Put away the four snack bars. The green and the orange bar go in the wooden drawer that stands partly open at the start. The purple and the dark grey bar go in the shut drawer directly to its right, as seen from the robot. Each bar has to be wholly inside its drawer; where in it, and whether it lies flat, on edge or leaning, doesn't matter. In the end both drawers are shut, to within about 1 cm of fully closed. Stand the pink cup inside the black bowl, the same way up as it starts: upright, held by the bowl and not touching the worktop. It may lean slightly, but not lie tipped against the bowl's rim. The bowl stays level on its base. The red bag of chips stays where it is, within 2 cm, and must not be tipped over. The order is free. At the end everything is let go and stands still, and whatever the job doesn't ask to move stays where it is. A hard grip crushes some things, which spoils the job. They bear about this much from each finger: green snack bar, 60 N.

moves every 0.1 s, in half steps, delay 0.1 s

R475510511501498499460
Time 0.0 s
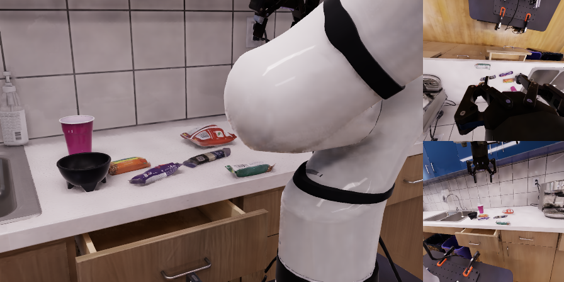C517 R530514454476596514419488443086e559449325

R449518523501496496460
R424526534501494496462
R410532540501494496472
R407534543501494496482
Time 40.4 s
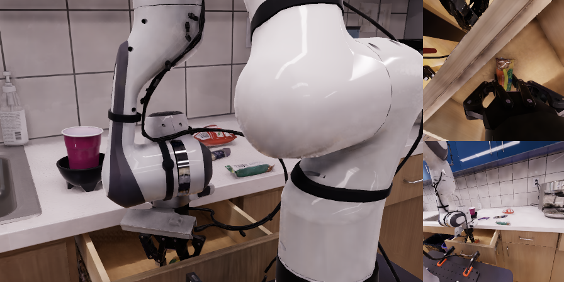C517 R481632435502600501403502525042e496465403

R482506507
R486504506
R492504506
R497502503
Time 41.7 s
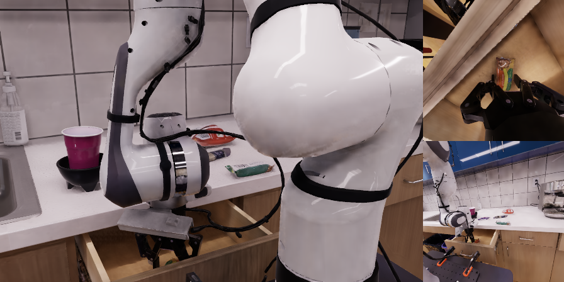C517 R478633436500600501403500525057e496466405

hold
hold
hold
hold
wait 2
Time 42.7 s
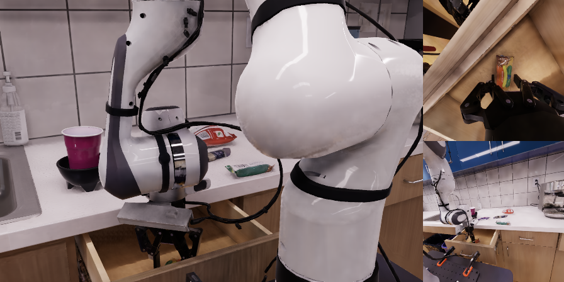C517 R478628437502600500403502524057e498461399

R500312480501512504500
R506314475501524504500
R521332484500534506518
R533348498500542506518
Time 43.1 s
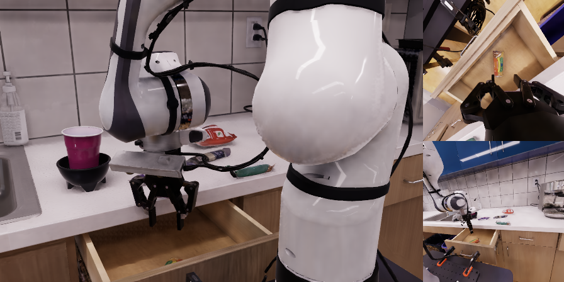C517 R477602439502600500404502529058e510446381

R547386521500542506515
R554416539501540504505
R563452553501534501500
R567474566501532499500
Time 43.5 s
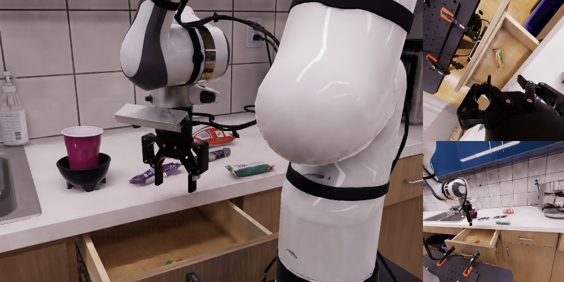C517 R483585442499600499412500548075e529440371

R567488575503530497500
R565494582503528497500
R564498586503528497500
R564502589501528496500
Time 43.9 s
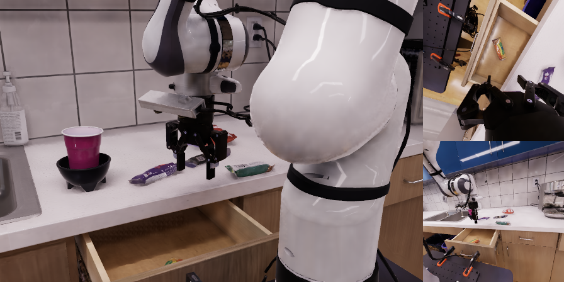C517 R493581451498600499420499560075e532440371

R563504590501528496500
R563506590501526496500
R563506590500526497500
R566506590500524497500
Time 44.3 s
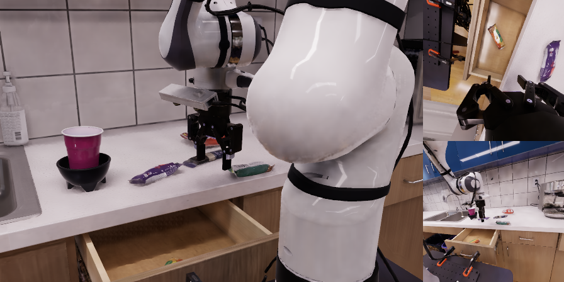C517 R502580462499600500430499571075e530441375

R566506590500524497500
R567508592500524497500
R566508593500524497500
R564510589500522497500
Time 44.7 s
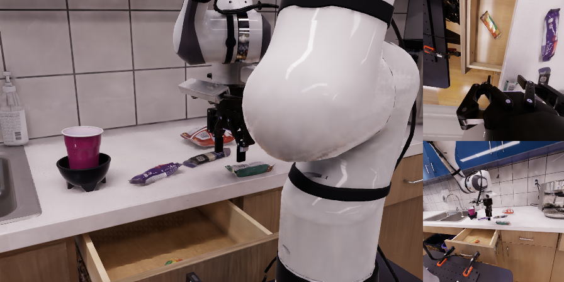C517 R512580473499600500440499580075e526443381

R548510570500516497500
R541512563500514497500
R536512555500512497500
R533510552500510497500
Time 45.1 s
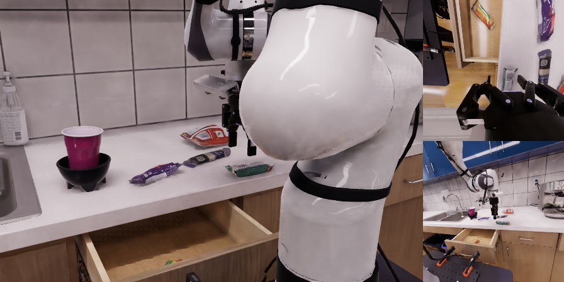C517 R519579482499600500449499586075e523445386

R533510546500510497500
R526512539500508497500
R523512534501506499500
R520512531500506500500
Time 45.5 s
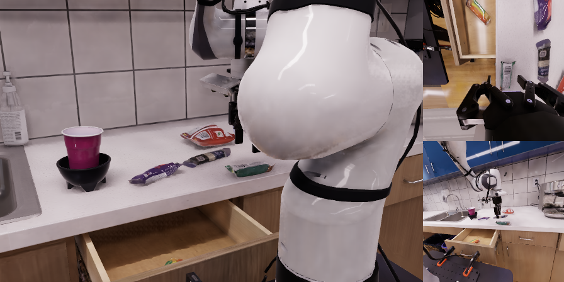C517 R523579487500600500453500588075e521446389

R520512531
R521510530500504500500
R520512531501504499500
R517512525
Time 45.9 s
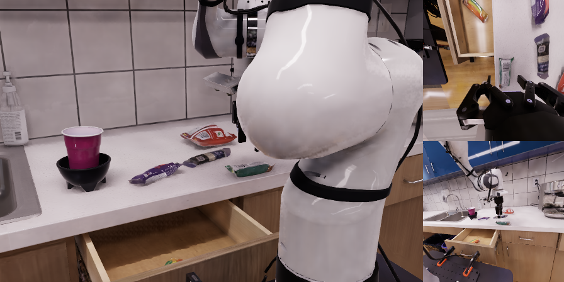C517 R525579489500600500456500590075e520447391

R513512521
R509512517
R509512514
R507512513
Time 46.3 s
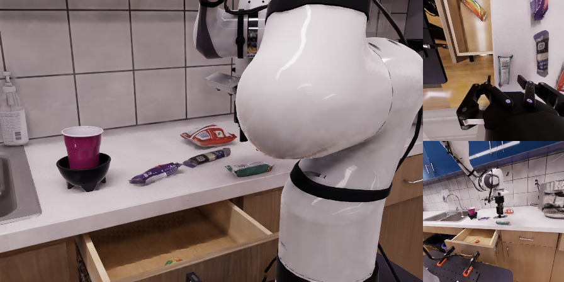C517 R525579491500600500456500590075e520448392

R507512513
R507512513
R504510510
R500506506
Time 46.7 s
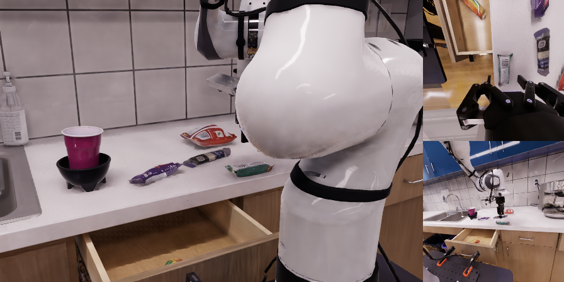C517 R527580492500600500457500590075e519449393

R497502503
hold
hold
hold
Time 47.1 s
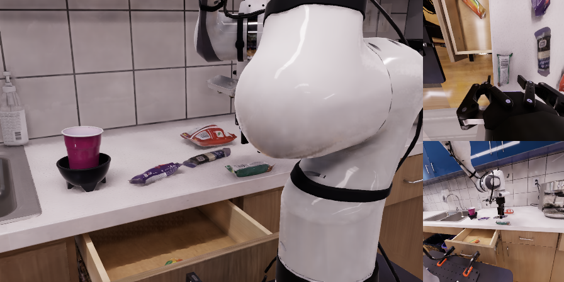C517 R526581492501600500456500590075e519449394

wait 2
R501520504500506500500
R504538507500508500500
R507552510500510500500
R509546511500508497500
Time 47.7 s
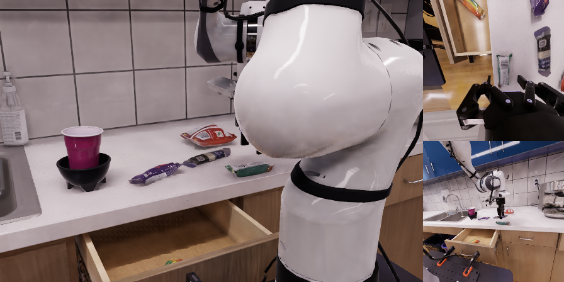C517 R526583492499600500459500591075e518450395

R507544513
R504538513
R503534511
R504530510
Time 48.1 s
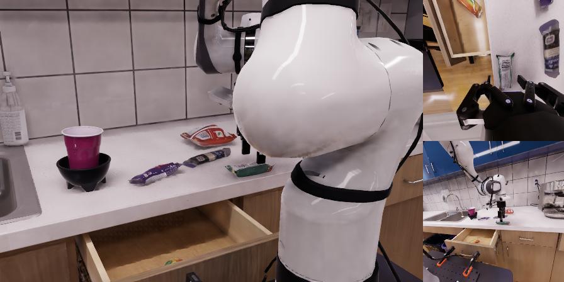C517 R527589493499600499461501592075e516453399

R506526508
R504524507
R504524507
R503524508
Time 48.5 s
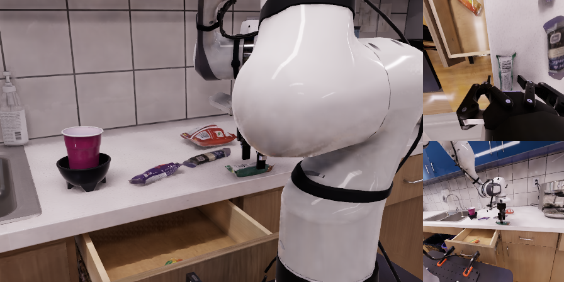C517 R527592493500600499461501592075e515454401

R503518508
R504512507
R504508507
R504504507
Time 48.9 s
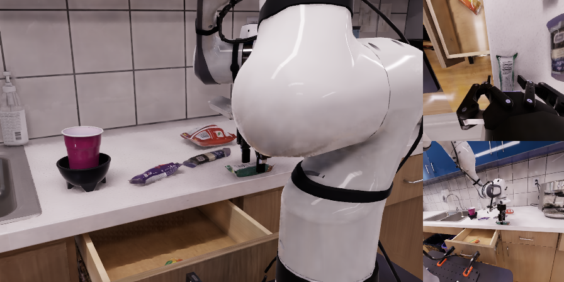C517 R527594493500600499461501592075e514455402

R503504506503500500460
R503504506503500500460
R501504504501500499460
R503504503501498499460
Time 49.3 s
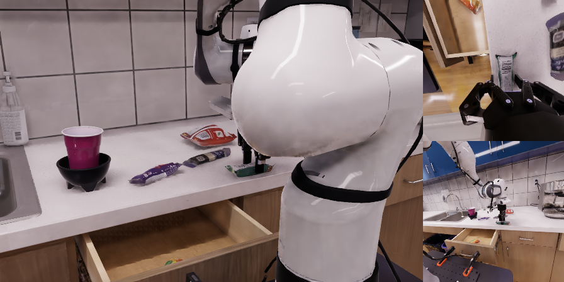C517 R527594494500600500461500592056e514455402

R501504501501498499460
R500502500500500500460
R500502500500500500460
R501502499500500500460
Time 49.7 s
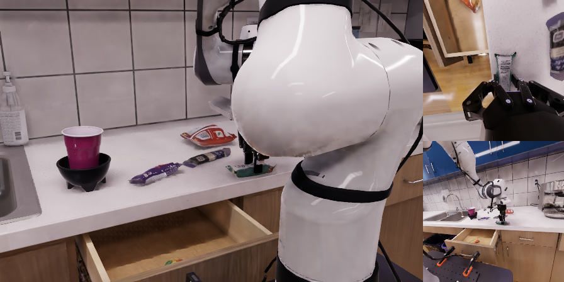C517 R527594494500600500461500592046e514456403

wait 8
R499464493499490499490
R496426487499478499490
R481418462499466499490
R467416437499458501490
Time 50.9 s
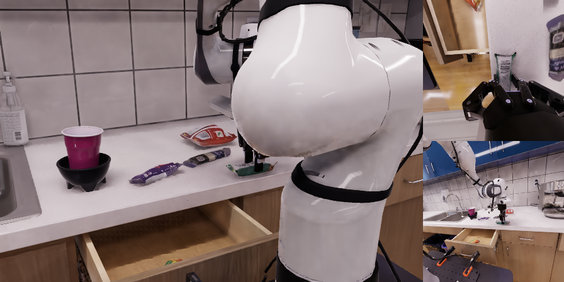C517 R527592495501600501456500590046e515455401

R454434407497458503490
R451454387496458501490
R451466381496458501490
R453474386499458501490
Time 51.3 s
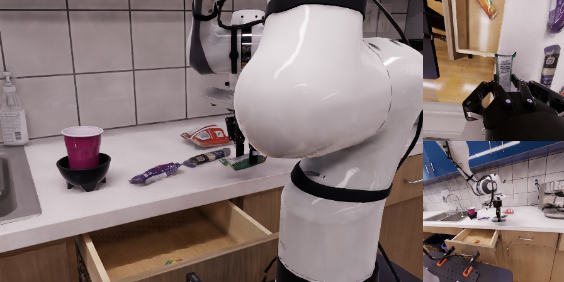C517 R521586486501600500438500579046e519449393

R453476389500458503490
R454476390500458503490
R453476391500458503490
R451476393501458504490
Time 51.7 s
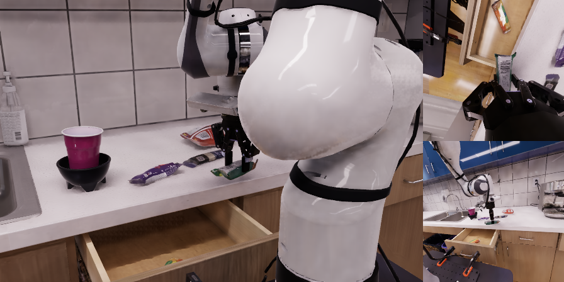C517 R515586472502600499424502565046e523444384

R450480397501456504490
R450484397501456504490
R456506405501460504490
R461526417503466503490
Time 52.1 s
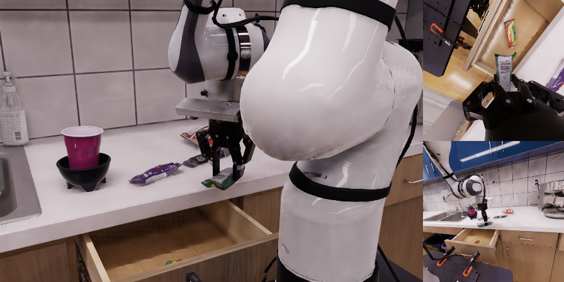C517 R508586458501600499412502547046e528441377

R474550438503476503490
R484568459501486501490
R491582477500494500490
R497592492
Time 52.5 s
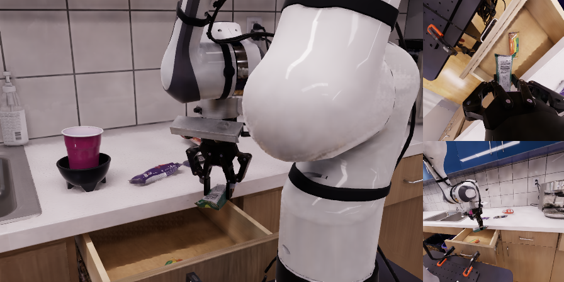C517 R504594449499600500407499537046e526442378

R497600500
R499602504
R499602510
R499598513
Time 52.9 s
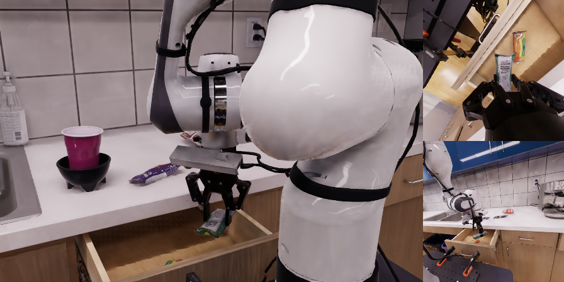C517 R503608447500600500407500537046e514448388

R497570514
R496560516
R492550517
R487546516
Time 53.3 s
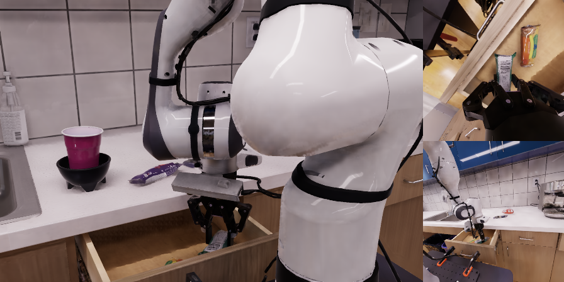C517 R505621447501600500407501536046e508456400

R489538514
R490532513
R490526513
R490520513
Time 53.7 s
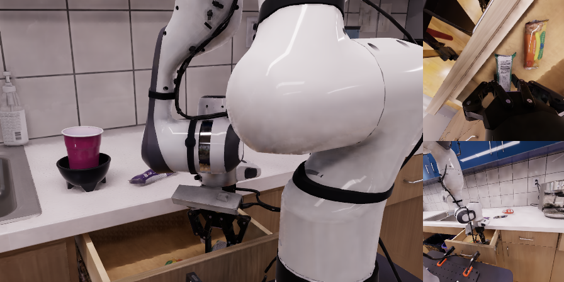C517 R504627447501600499407501536046e508461407

R490516513
R492514511
R492514511
R493514513
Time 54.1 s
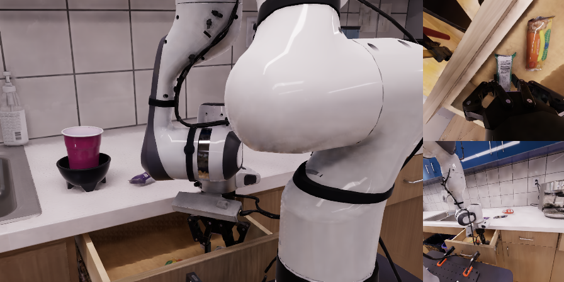C517 R504631447501600499407501536046e508464410

R493508513
R493502513
R492496511
R492496511
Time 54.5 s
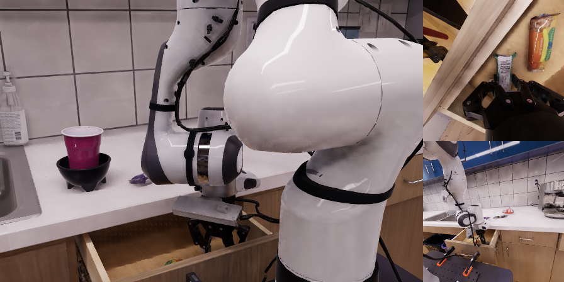C517 R504633447501600499407501536046e508466412

R494496509
R496496504
R497496500
hold
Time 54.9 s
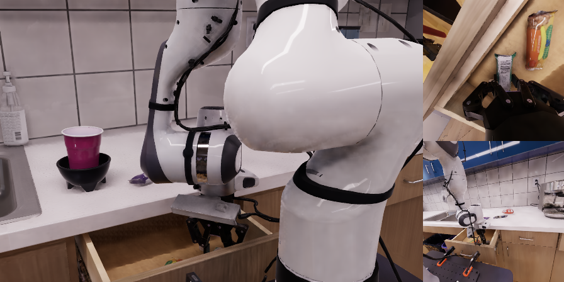C517 R503632449501600500407500536046e508466412

hold
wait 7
R500498497499500501515
R500496500500500500515
R500496500500500500515
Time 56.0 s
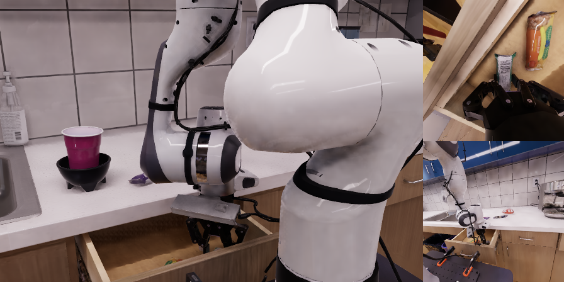C517 R503633449500600500407500536049e508466412

R500496500500500500509
hold
hold
hold
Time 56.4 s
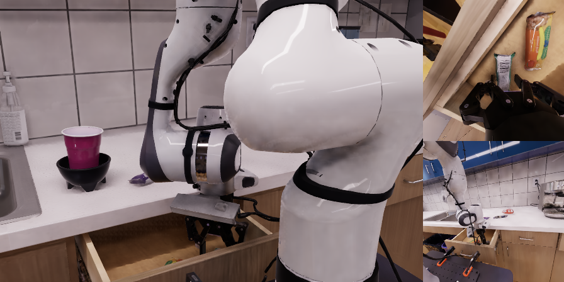C517 R503632449500600500407500536061e508465411

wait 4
R503450500
R503402500
R497358500500494503500
R489332494501488507500
R497338483500474511500
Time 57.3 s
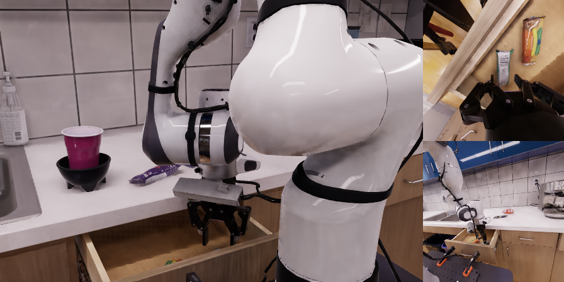C517 R504621451501600500406501534061e509458402

R514354472499462516500
R546394462499458516467
R571426460500454514467
R586458459501456513470
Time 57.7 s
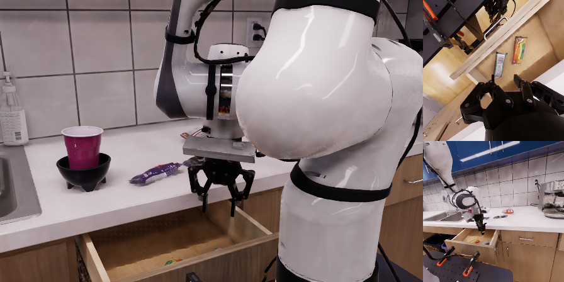C517 R505601447493600498402494517052e521444383

R593478460501458510480
R596490463501460510490
R595494467501462510500
R595494470503462511500
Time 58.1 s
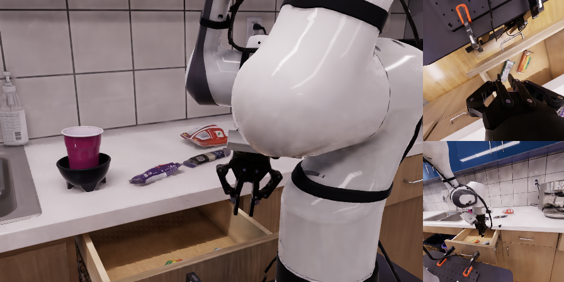C517 R518598440488599494401487496027e531441376

R595494473503462511500
R595494473504462510500
R596496474504462510500
R589516478504468507500
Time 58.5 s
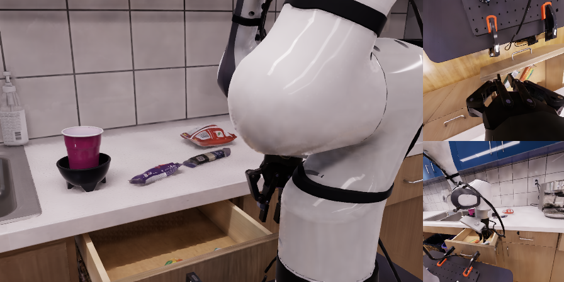C517 R531598433482598490405480478027e537440373

R581538484504472504500
R558562495504482504500
R544582504504488501500
R537588520506492500500
